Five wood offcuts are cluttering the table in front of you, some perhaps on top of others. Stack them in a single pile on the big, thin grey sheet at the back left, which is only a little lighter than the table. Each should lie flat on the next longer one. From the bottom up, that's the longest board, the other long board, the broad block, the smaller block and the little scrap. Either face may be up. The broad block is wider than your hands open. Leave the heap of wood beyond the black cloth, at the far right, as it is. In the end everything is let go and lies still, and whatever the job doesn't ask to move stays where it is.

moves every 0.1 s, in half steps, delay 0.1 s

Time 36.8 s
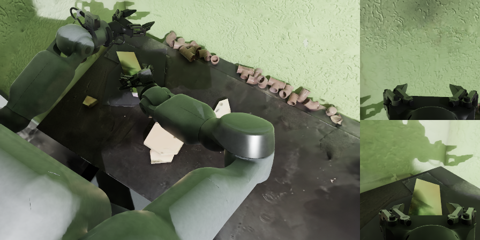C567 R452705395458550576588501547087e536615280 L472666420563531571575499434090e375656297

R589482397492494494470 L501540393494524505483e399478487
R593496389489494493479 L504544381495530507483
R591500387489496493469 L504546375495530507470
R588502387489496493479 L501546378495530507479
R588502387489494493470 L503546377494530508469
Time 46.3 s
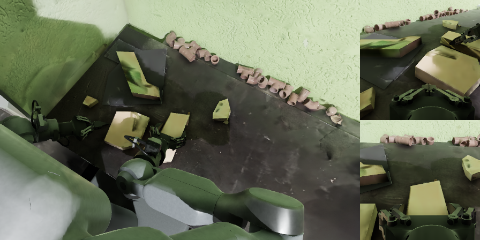C567 R496716338530561574592501462089e546627247 L436715338580549534539500408000e322624267

hold
hold
hold
R500500500500500500460
R500500500500500500460
R500500500500500500460
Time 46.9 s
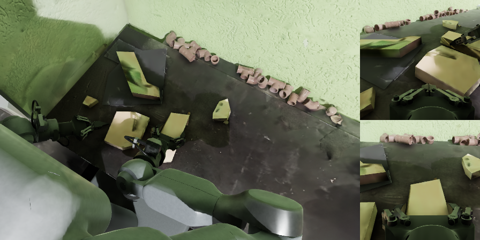C567 R496717338530561573592501462081e545627247 L436715338580549534539500408000e322624267

R500500500500500500460
R500480500500500500460
R500460500
R485432525503494500490e514484499
R471414547503486500490e515478509
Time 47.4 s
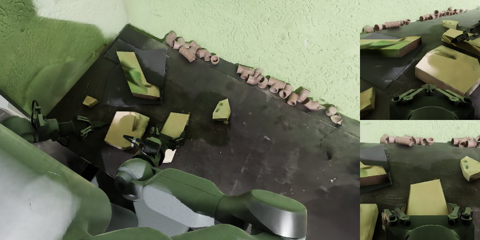C567 R494711338529562573593500464081e546626248 L436715338580549534539500408000e322624267

R448432581503476503490
R431458608504466502490
R423472621504462499490
R423478621503462500490
R423478624503462500490
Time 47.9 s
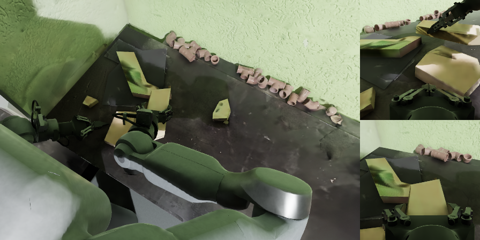C567 R479703358507562578599501490081e547621257 L436715338580549534539500408000e322624267

R426476625504464499490
R423476624504464499490
R420478624504462499490e464462591
R423488621504464499490e455464591
R428498615504464499490
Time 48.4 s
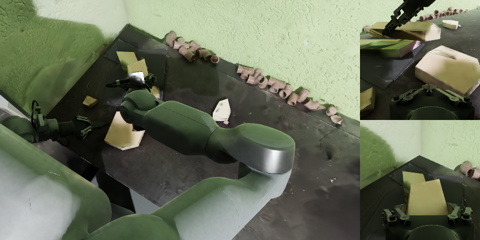C567 R456700390477561575596502528081e539615277 L436715338580549534539500408000e322624267

R452526578502476499490
R478546543503490497490
R489546514
R490536500
R493512501
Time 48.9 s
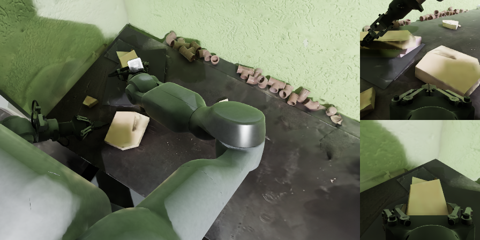C567 R450709400469561573592501538082e530615287 L436715338580549534539500408000e322624267

R494502502
R496500501
hold
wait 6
R500500500500500500514
R500498500500500500509
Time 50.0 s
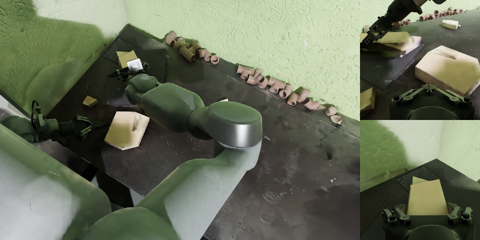C567 R450709400469560573592501539082e529615287 L436715338580549534539500408000e322624267

R500488500500500500507
R500476500
R507452489500498500500
R514432479
R529446435500490500483e572470449
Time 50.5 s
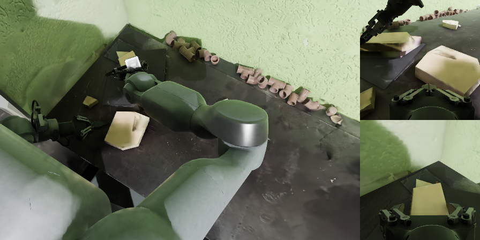C567 R449703398468561572592501540089e533613285 L436715338580549534539500408000e322624267

R539470393500480500483e589466425
R556500369499480498470
R559510367499480498479
R555514362499480498470
R558514365499480498479
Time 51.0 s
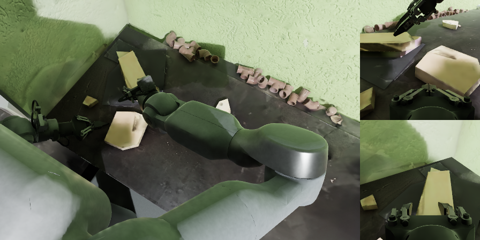C567 R457699366453560565581501558049e552603267 L436715338580549534539500408000e322624267

R554512363497480500469
R556512367499480498479
R553514375499482498470
R550518384499484498479
R536524424499490498490e516476459
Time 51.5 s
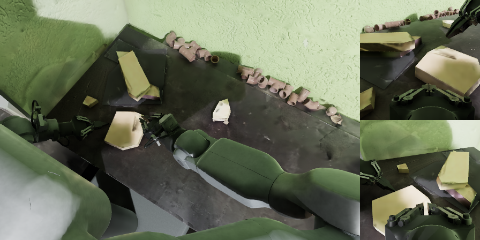C567 R466701336441560555569501573005e562595248 L436715338580549534539500408000e322624267

R526530459e504492486
R514518486
R509508495
R506502501
R504500502
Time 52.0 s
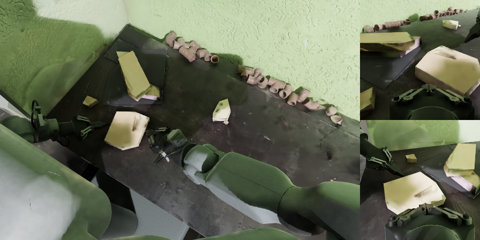C567 R469705328440561553567501575000e564593244 L436715338580549534539500408000e322624267

R504500502
R506500501
R503500500
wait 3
R500512500
R498524501 L501500502
R493540501 L503500500
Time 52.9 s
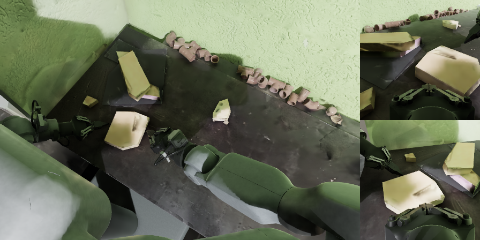C567 R470707328441561553567501574000e564594244 L436715338580549534539500408000e322624267

R490552500
R486544501 L504502499
R483530501 L504502499
R486512501 L503502497
R494502502
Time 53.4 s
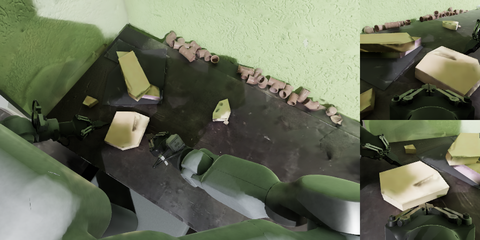C567 R468716328441561553567501574000e561600248 L436715338580549534539500408000e322625267

R498498504
R498498504
R498498504
R498498504
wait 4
R491500502 L507500497
R484500505 L516500495
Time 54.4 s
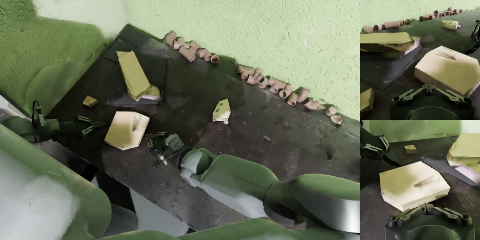C567 R467716329441561553567501574000e561600249 L437715338580550534539500408000e322625267

R479500506 L521500494
R478498505 L522498495
R478484502 L518484490
R476470499 L516470487
R476446499501496504500 L516446487
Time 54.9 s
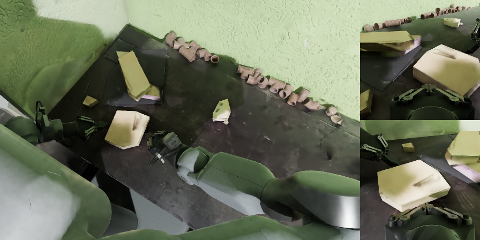C567 R467717330443563553568500573000e561599250 L438715338578551535540501409000e323625267

R476428502502496506500 L516428492
R480410516502494506500 L518412503501500494500
R480400529502494506500 L519402510501496494500
R483408565504490505500 L522410536502490493500
R485426587504486505500 L520428553501484494500
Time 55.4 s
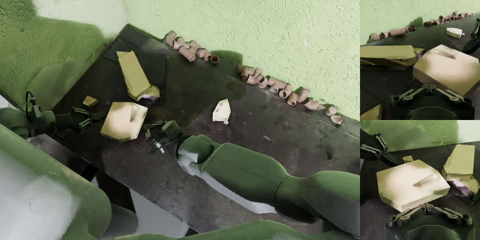C567 R467700335441563551566502575000e563592250 L438699342576552539545501411000e320622265

R485448605505484503500 L521450568501480494500
R486466607504484502500 L522464572502480493500
R484476604503484503500 L522472575502480493500
R481478600503484503500 L519478577501480494500
R480480602503484503500 L519480577502478496500
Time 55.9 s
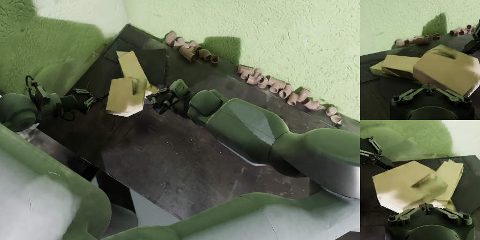C567 R470695358436562545559501581000e559589264 L440694360568551553561501421000e327629265

R478482603503484503500 L517482579502478496500
R481486603503484503500 L521486576501480494500
R481490600503484503500 L521490576501480494500
R478506585501486502500 L519506565500482497500
R477518570501488502500e427530569 L517518556500484497500
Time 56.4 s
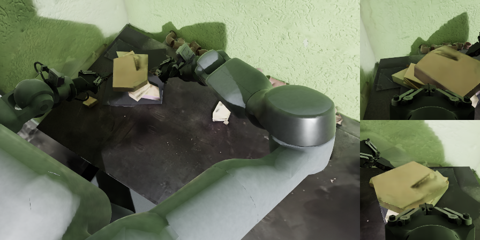C567 R471693384431562538549500587000e547592282 L441692381555550567577501436000e339641268

R475532536500492503500 L515532531500492497500
R474542509 L513538510
R474540490 L510534497
R474528487 L512522496
R487516493 L505508496
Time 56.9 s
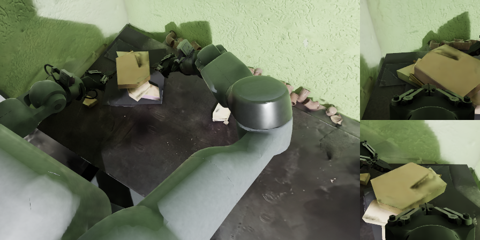C567 R471701392430562537547500588000e537599290 L441701387551550570581501441000e346646270

R498508494 L493502495
R505502496 L485496494
R513496500 L476494496
R513498503 L483494498
R508498504 L493496501
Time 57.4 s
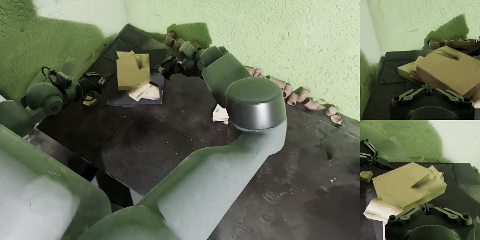C567 R472702391429561535545501589000e536600291 L439702385552549569580500440000e344644269

hold
hold
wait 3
R518498488499512498500 L493500495500498500500
R535496477499524498500 L488500489500496500500
R572492449497544497500 L478502479500494500500
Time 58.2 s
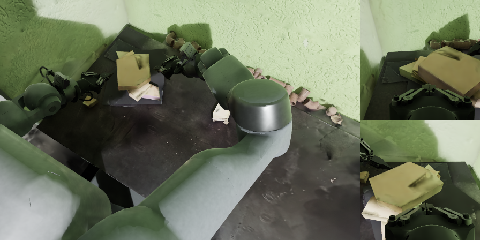C567 R474702391431561539550501586000e540599287 L438701385552549570580500440000e343643268

R599490432495560494500 L472502471499492498500
R614492412492566496522 L460504463498490501500
R617496410493572498522 L456502458500490500500
R617504410492574499539 L452502454500488500524
R611512405490574500526 L448504452498488501524
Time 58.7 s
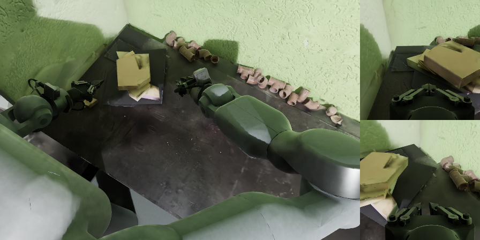C567 R505701374473567569593500537028e559594259 L427702375545549574585500448005e340637256

R612516409490574500537 L450502451500488500540
R609518409490572500526 L449502454500488500529
R602516417491568502537 L459504459498490501540e476462471
R593514422493564503526 L465502469500492500530e476466483
R567512443494548502515e501504486 L480502475500496500518
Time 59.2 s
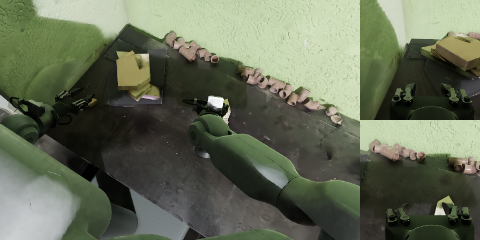C567 R535704354520572567596500471084e563596243 L416702365538549578590500456067e336629245

R544510462494532502500e500500497 L484506480498496501506
R519504482498514501500 L492500491
R503498497 L497500497e493496503
R497502497 Le494498505
hold
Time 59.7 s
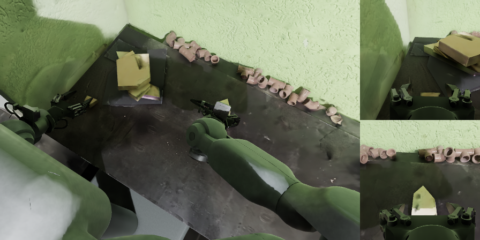C567 R540706350528573562591501458088e563597241 L413702363537549579591500458072e334626244

L503502497
L503502497
hold
hold
hold
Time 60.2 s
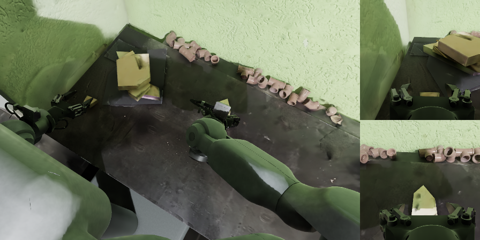C567 R540706349528573562591501458088e563598242 L414702363537549579591500458072e334626244

hold
R505510509
R510520518
R509538521
R505552519
R501548507
R498538501
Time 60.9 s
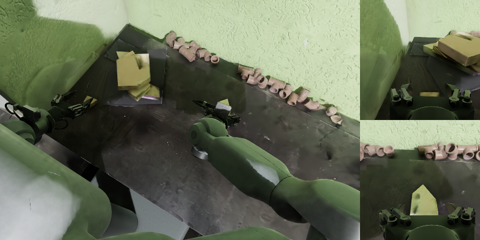C567 R542713353528573562591501458088e561601245 L414702363537549579591500458072e334626244

R497522500
R497508500
hold
hold
hold
R500502500499500498460
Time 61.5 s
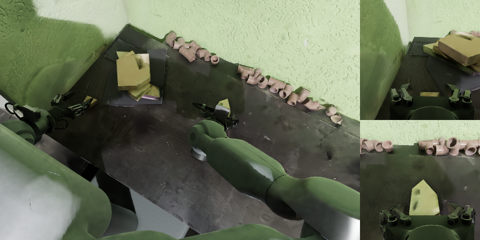C567 R542717353528573562591501458088e560603246 L414702363537549579591500458072e334626244

R500500500499500498460
R501500502500500500460
R500502500500500500460
R502480499500500500460
R500460500500500500460
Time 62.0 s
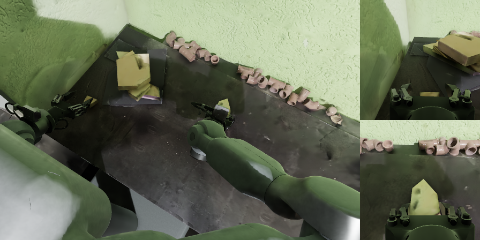C567 R541716353528574562591501458061e560602247 L414702363537549579591500458072e334626244

R473436517500494500490
R443424531500488500490
R405432551504482502490
R380448559504478502490
R366460560501476502490
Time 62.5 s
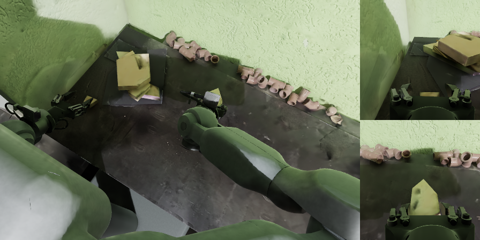C567 R529704358523574563594500466061e561599250 L414702363537549579591500458072e334626244

R366460563501474502490
R366460563501474502490
R367462562503476500490
R366462563504476502490
R369464560501474502490e456488585
